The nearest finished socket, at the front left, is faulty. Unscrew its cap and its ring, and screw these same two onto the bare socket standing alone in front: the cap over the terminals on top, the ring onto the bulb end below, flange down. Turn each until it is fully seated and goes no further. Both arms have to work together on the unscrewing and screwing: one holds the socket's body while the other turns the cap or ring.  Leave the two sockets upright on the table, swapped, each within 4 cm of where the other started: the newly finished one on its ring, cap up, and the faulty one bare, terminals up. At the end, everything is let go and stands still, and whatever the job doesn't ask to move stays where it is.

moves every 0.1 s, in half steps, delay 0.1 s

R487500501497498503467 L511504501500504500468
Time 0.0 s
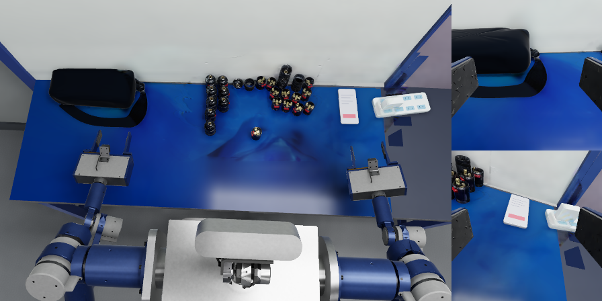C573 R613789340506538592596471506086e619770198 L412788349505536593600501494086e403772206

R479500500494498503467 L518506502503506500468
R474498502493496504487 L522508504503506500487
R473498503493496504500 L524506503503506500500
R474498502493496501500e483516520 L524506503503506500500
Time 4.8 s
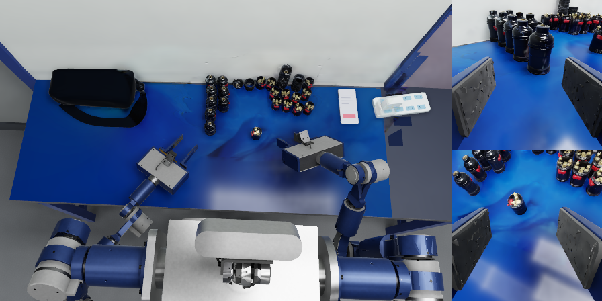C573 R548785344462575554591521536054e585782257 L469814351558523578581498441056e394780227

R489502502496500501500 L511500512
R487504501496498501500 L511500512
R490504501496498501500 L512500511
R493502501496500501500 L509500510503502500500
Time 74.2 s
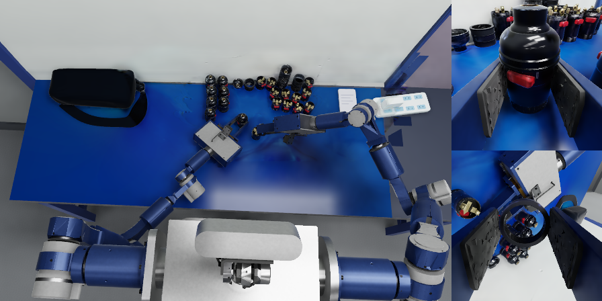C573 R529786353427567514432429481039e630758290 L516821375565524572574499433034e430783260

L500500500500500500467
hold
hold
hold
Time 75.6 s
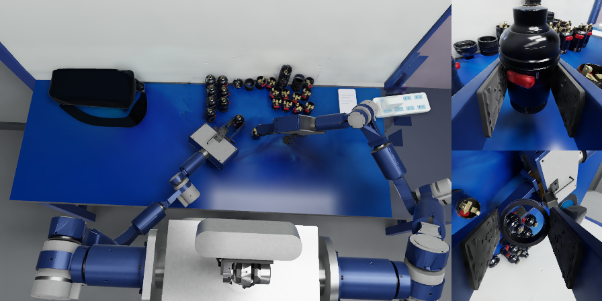C573 R529786352427566515432429480039e632756290 L513813370566523572575494434034e423785255

L498488486491496490490
L501484480487494482490
L502484482487496482490
Re512486505 L502486482484494479490
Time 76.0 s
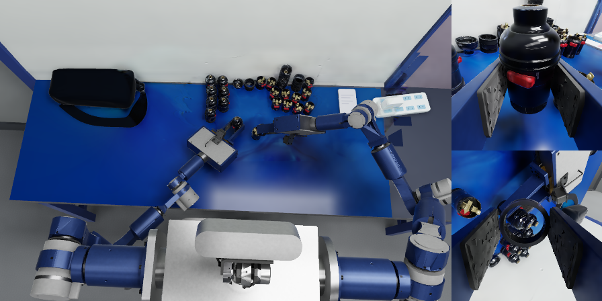C573 R529787353427567515432429481039e632756291 L512811367565523572576482437034e421785251

Re512486505 L502484479483492475490
L502492485488496484490
L502492485487496482490
L504486480481494476490
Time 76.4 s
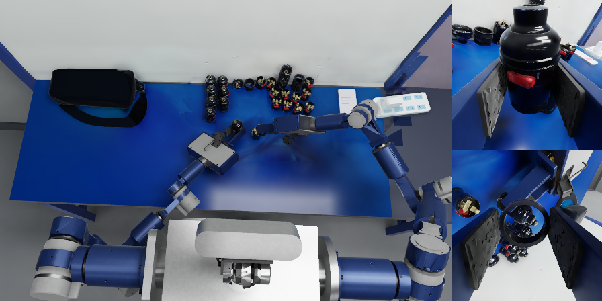C573 R529786353427566515432429480039e633754291 L513808363566521572574465443034e422785246

L504492483488496484490
L504490486488496484490
L502486482484494479490
Re510488505 L502490485488494484490
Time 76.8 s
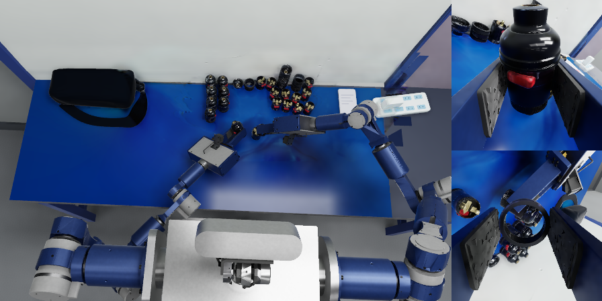C573 R529786352427566515432429480039e633754291 L513805360566519573570449450034e423785243

R493506501e505490506 L502496493472492469490
R490512504 L501500499457488453490
R487514504 L500500500456488451490
R491508502 L500500500473492470490
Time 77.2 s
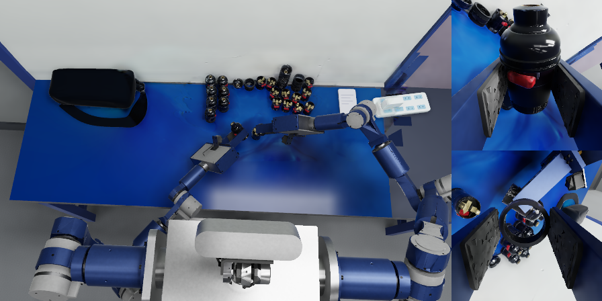C573 R528788353427567515432429481039e634753292 L514804358566519573556423470034e426784239

R493506501 L500498500466490463490
R491510502 L500500500450486445490
R491510502 L500500500456488448490
R493508501 L500500500461488454490
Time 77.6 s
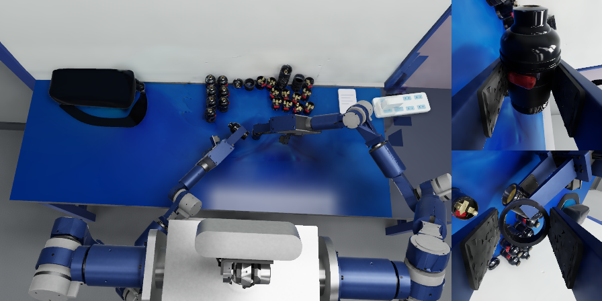C573 R527789354427567515432429481039e632754292 L514804358566518573528404499034e429784238

R493508501e503490506 L500500500460488455490
R493508501e504488507 L500500500462490458490
R494506503 L500500500468492464490
R493506501 L500500500470492467490
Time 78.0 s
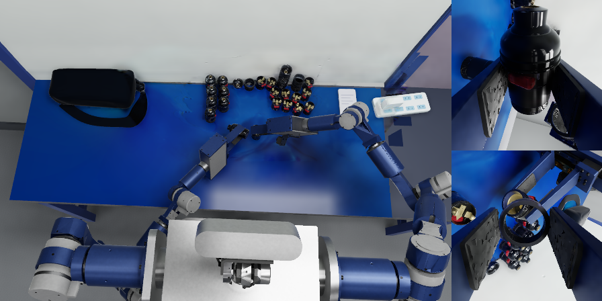C573 R525791354427567515432429481039e631753293 L514804358566518573496404528034e432783236

R496506501 L500498500469490466490
R494506503 L500500500468490464490
R493506501 L500500500466492463490
R494504500 L500500500475494472490
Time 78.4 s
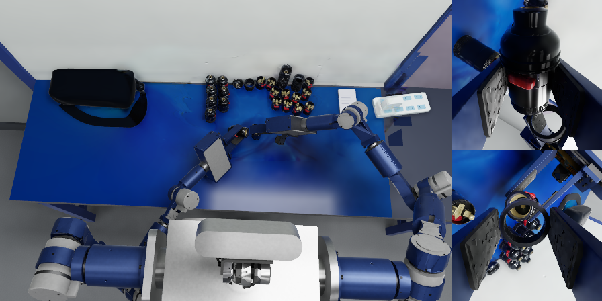C573 R524792354427567515432429481039e631754293 L514804358566518573470417548034e436782235

R496506501e505490506 L503498500484496482490
R496508501e505488506 L506496497488496487490
R494506503 L506494497489496488490
R494506503 L504494499489496488490
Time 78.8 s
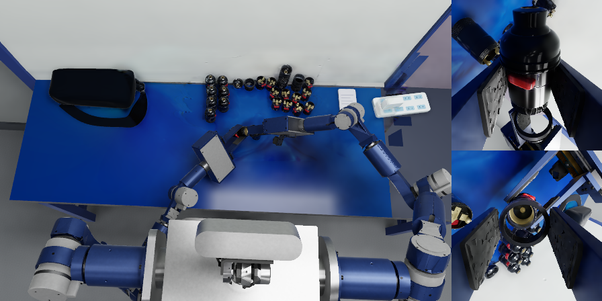C573 R523794354427567515432429481039e630753294 L515803358566519573458429556034e439780234

R496504501 L503496500491498490490
L503498500496498496490
hold
hold
